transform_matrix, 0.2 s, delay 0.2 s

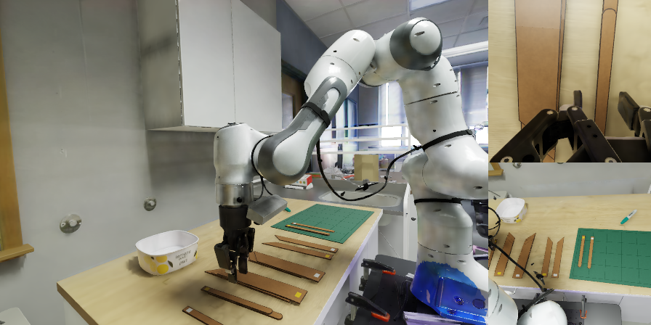R 392 380 63, -1 0 -100, -11 99 1, 39. Camera 49 797 362, 60 -80 -7, -80 -60 -4
matrix: -0.994 -0.105 -0.014 0.392 -0.105 0.994 0.005 0.380 0.013 0.006 -1.000 0.063; gripper: 0.039

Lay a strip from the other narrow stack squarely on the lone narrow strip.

matrix: -0.996 -0.091 -0.002 0.398 -0.091 0.996 0.000 0.393 0.002 0.000 -1.000 0.031
